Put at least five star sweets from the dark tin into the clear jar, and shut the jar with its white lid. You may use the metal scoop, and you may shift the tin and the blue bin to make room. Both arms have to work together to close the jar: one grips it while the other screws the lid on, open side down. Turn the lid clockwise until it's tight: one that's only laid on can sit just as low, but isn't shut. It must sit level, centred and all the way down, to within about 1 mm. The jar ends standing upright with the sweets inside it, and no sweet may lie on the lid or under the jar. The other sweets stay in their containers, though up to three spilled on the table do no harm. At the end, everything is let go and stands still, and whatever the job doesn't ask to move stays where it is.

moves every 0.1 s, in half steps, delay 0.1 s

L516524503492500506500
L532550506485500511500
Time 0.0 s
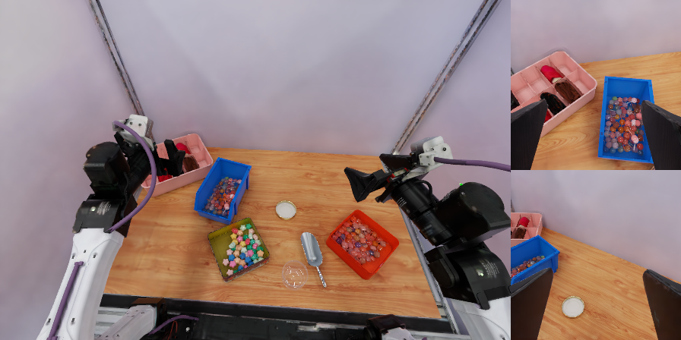C549 R560596342463493593593490536091 L442613371525508596597498475091

L571582510473506518500
L593608514465510520500
L607620515461512522500
L607624515461512524500
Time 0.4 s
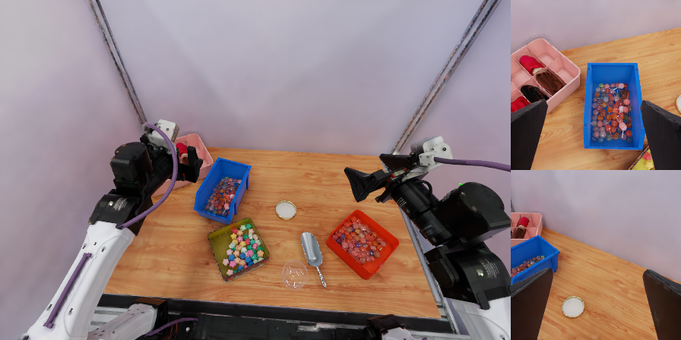C549 R560596342463493593593490536091 L456624372533521592594501466091

L605620513463512524500
L607614511465512524500
L607606511467514524500
L611594511469514522500
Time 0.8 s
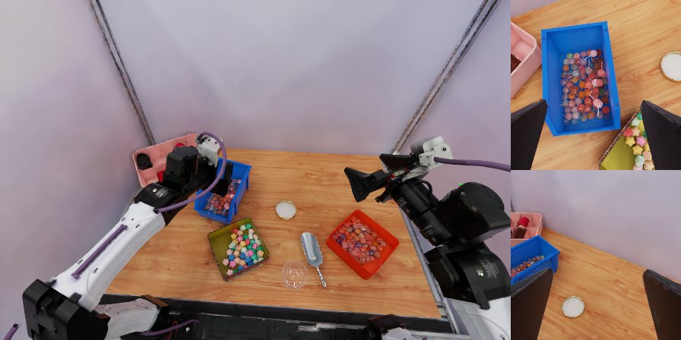C549 R560596342463493593593490536091 L478650372540548578588504453091

L611578513471516520500
L613572515471516518500
L615576511469516518500
L615582509467516518500
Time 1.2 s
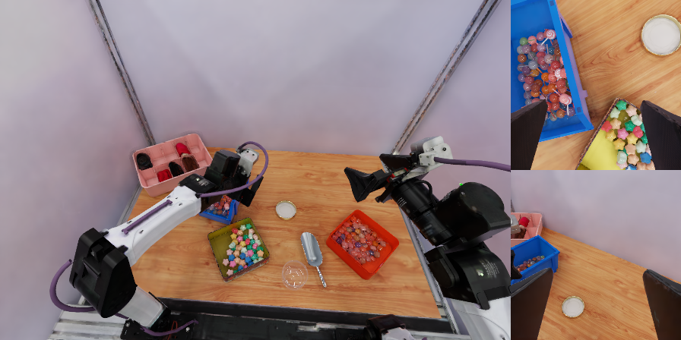C549 R560596342463493593593490536091 L494665372541564565582505443091

L612590503465516520500
L610592497463516520500
L610590495461518520500
L610590493461518520500
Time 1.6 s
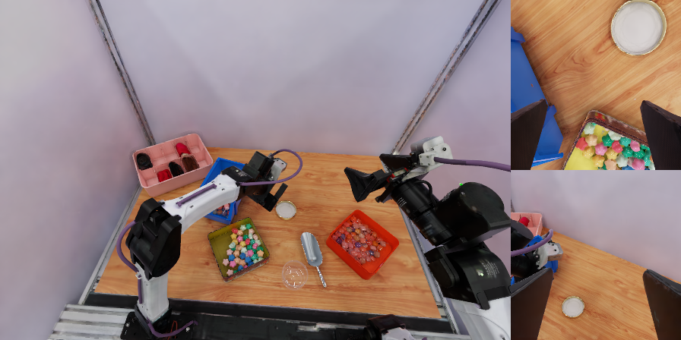C549 R560596342463493593593490536091 L512682374538579548575504434091

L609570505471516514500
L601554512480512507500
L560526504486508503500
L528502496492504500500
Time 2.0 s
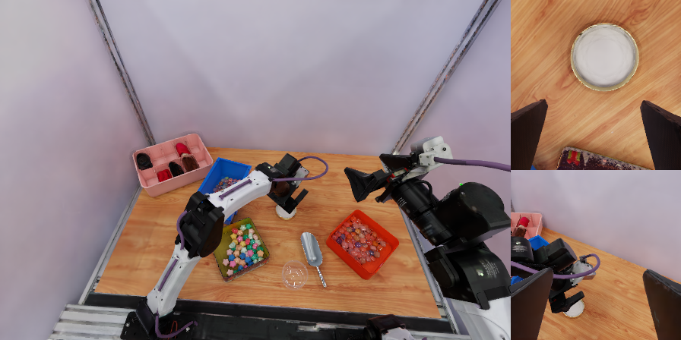C549 R560596342463493593593490536091 L532696378536587534568501427091

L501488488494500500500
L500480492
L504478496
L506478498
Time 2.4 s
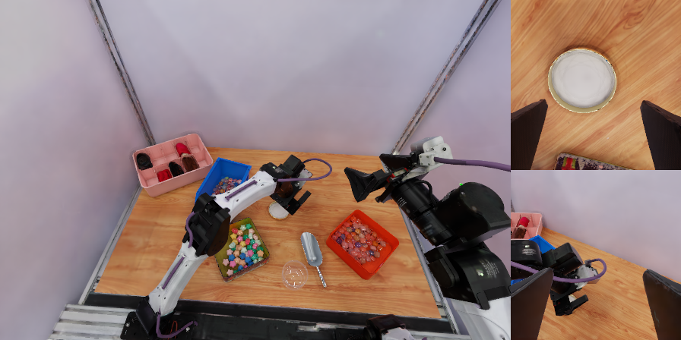C549 R560596342463493593593490536091 L531698376534589532568500427091

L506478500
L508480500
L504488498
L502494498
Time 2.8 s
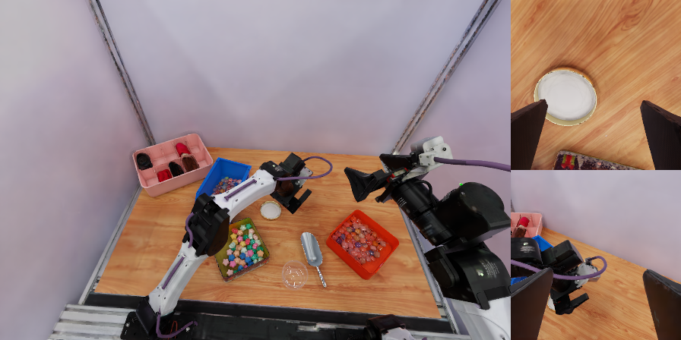C549 R560596342463493593593490536091 L532695376535588532569499427091

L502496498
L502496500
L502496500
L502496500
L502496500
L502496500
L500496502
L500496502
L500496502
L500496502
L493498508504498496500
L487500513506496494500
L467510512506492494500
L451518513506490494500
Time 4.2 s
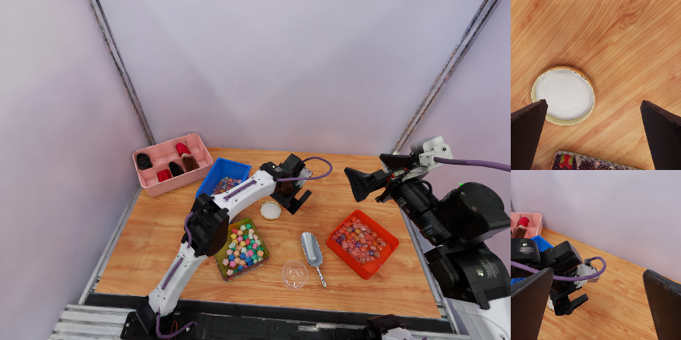C549 R560596342463493593593490536091 L531696375535588532569499427091

L437524512504488494500
L427528521504486494500
L433526524504486496500
L445524521506488496500
